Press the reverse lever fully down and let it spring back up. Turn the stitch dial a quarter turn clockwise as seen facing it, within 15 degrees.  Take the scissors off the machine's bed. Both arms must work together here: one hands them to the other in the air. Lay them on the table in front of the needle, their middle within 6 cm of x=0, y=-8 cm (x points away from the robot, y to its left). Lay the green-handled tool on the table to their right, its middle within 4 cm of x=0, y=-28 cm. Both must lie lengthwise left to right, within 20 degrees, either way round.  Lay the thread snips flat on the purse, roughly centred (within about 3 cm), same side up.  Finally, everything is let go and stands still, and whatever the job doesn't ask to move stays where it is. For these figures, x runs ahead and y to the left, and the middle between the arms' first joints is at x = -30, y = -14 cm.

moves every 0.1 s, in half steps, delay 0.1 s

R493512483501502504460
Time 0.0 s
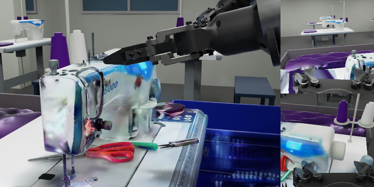C514 R531521499419559502502498600090e678454470 L494516364410524537539503592089e639467304

R486526464499504506460
R477546431498506510460
R468556412498506516460
R466568394494506517460
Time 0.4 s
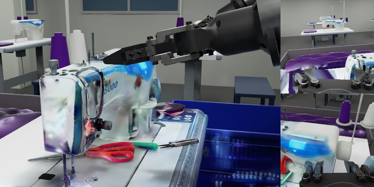C514 R527529489415552506505496600035e677460466 L494516364410524537539503592089e639467304

R466576394493508517465
R461576393493510519481
R459578393494510517500
R446572411496508515500
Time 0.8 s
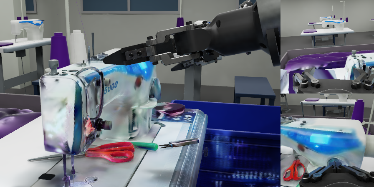C514 R520543469410541511511498599000e672474457 L494516364410524537539503592089e639467304

R435568429496508513500e442592454
R440546454498508510500
R455532468499504508500
R476514487
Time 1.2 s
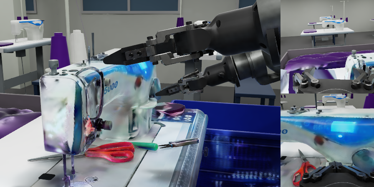C514 R510553459407535514515500599000e665487450 L494516364410524537539503592089e639467304

R491506495
hold
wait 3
R500516502
R500532502
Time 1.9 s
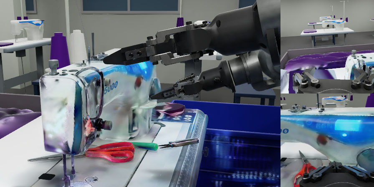C514 R508554458407534515516500599000e662490448 L494516364410524537539503592089e639467304

R500538502
R498534500
R498530500
R504538497
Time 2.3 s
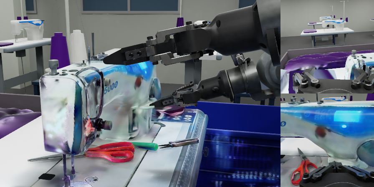C514 R507560458407532515516500599000e660492448 L494516364410524537539503592089e639467304

R506540497
R506538497
R506528497
R506518497
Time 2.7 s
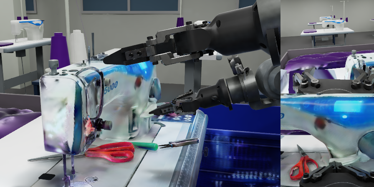C514 R507564458407532515516500599000e658494448 L494516364410524537539503592089e639467304

R506512499
R506512499
R506512499
R506510499
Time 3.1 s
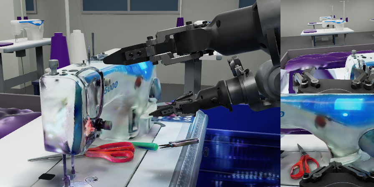C514 R507565458407533515516500599000e658494448 L494516364410524537539503592089e639467304

R504506499
R504506499
R504504499
R502504500
R502504500
R504504499
R504504499
R502506500
R502504500
R504504499
R504482499500500498540
R506460499500500498540
R519442507501502506540
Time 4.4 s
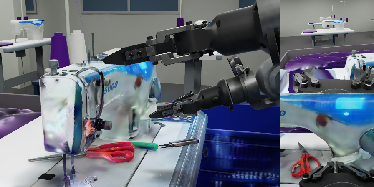C514 R508564457407534514516501599017e659493448 L494516364410524537539503592089e639467304

R532436513502504512540
R556456546513508520540
R562462576525510531537
R542492589526508524522
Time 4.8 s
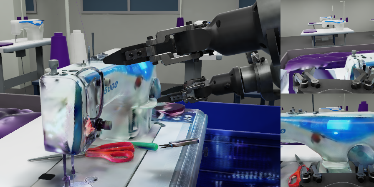C514 R517553466404518522521495598080e664487448 L494516364410524537539503592089e639467304

R513500587525506520509
R473492559516502514500
R452492530505500505500
R448484514
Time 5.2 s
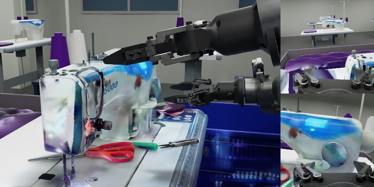C514 R516554477404509526524487596089e661490450 L494516364410524537539503592089e639467304

R453484511
R471486506
R486484502
R494488499
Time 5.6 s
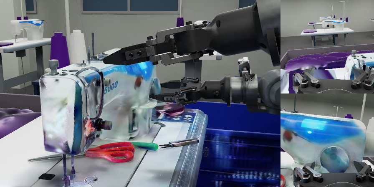C514 R511554479404508526525487596089e658494451 L494516364410524537539503592089e639467304

R496488499
R496488499
R496488499
R496490499
R496492499
R498494498
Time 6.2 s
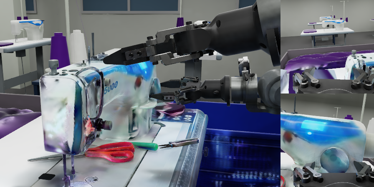C514 R511553479404508526525487596089e658494452 L494516364410524537539503592089e639467304

R498496500
hold
hold
hold
R500500500500500500460
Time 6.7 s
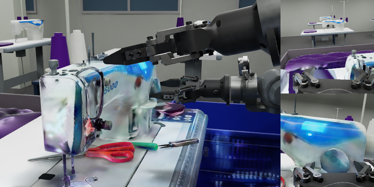C514 R511553479404507525524487596089e658494452 L494516364410524537539503592089e639467304

R500500500500500500460
R500500500500500500460
R500500500500500500460
R500500500500500500460
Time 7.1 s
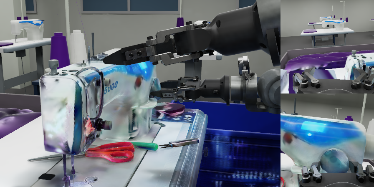C514 R511553479404507526524487596064e658494452 L494516364410524537539503592089e639467304

R500500500500500500460
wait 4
R500500498488500504490
R500500498479500505490
R500500498461500510490
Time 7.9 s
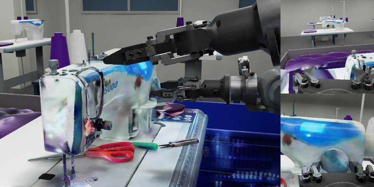C514 R511553479403507525525495597064e658493453 L494516364410524537539503592089e639467304

R500500498448500514490
R500500498442500515490e501498504
R500500498440498515490e500500490
R500500500438500516490
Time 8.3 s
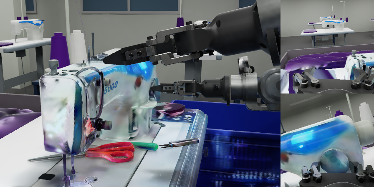C514 R511553479403507523523533591064e659493456 L494516364410524537539503592089e639467304

R500500500438500516490
R500500498438500516490e498504488
R500500500440500517490e497506480
R500500500438500518490
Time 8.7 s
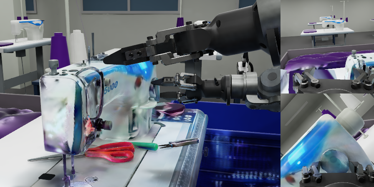C514 R511553479402505520517573566064e659493455 L494516364410524537539503592089e639467304

R500500500438500516490
R500500500444500515490
R500500500448500514490
R498500500461500510490
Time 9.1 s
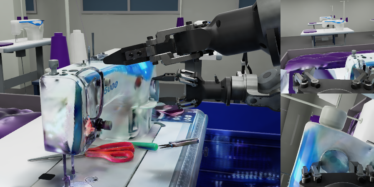C514 R511553479402501518506597523064e658494454 L494516364410524537539503592089e639467304

R498500500475500506490
R500500500486500504490
hold
R498500500
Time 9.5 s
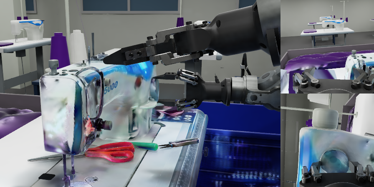C514 R511553479402500518503599512064e657494453 L494516364410524537539503592089e639467304

R498500498
R498500498
R498500500
R500500500
R500500500500500500526
R498500500500500500526
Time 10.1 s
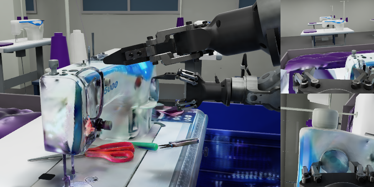C514 R511553479402500518502599511066e657495453 L494516364410524537539503592089e639467304

R500500500500500500523
R502504500500500498507
R502504500
hold
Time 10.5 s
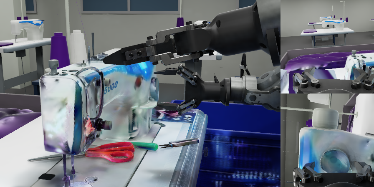C514 R510553479402500518502599511089e658494453 L494516364410524537539503592089e639467304

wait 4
R519498495
R539496490
R564498484
R578498480
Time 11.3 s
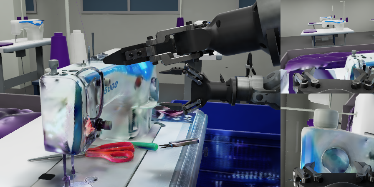C514 R517551477402500518502599511089e661491452 L494516364410524537539503592089e639467304

R568502484
R551502488
R524498496e511484508
R508500499e504494512
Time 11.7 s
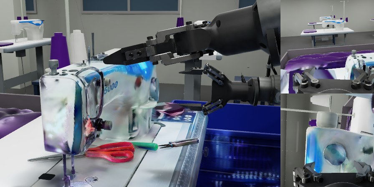C514 R527552474402501518503599511089e666485451 L494516364410524537539503592089e639467304

hold
hold
hold
hold
R502502498512494496460
